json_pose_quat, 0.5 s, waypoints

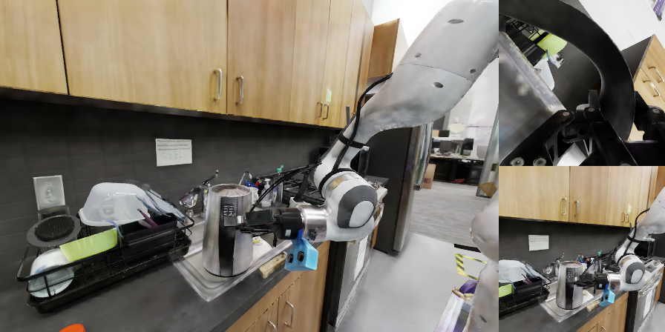R 410 336 351, 47 88 2, -68 35 64, 35. Camera 60 539 558, 79 -58 -17, -59 -81 3
{"arm": {"position": [0.410, 0.336, 0.351], "rotation": [0.451, -0.131, 0.687, 0.555], "gripper": 0.035}}

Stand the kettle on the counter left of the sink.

{"arm": {"position": [0.374, 0.465, 0.346], "rotation": [0.407, -0.198, 0.672, 0.586], "gripper": 0.000}}
